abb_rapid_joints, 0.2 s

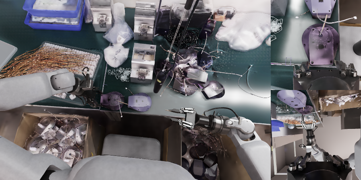R joints -130 14 77 117 -108 -16 65, 282 -153 210, 12 99 -5, -99 12 3, 29. L joints 105 39 -48 -116 -64 16 33, 366 188 19, 2 -37 -93, -100 -10 1, 70. Camera 131 -29 890, 34 3 -94, 10 -99 0
T_ROB_R: MoveAbsJ [-130.4,14.5,77.5,117.1,-107.6,-16.4,65.4], vmax, fine, tool0;
T_ROB_R: g_MoveTo 28.5;
T_ROB_L: MoveAbsJ [104.8,38.7,-48.1,-116.1,-63.6,16.3,33.0], vmax, fine, tool0;
T_ROB_L: g_MoveTo 70.0;

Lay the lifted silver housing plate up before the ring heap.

T_ROB_R: g_MoveTo 29.8;
T_ROB_L: MoveAbsJ [105.5,38.1,-48.8,-115.9,-63.0,16.6,33.0], vmax, fine, tool0;
T_ROB_L: g_MoveTo 34.8;
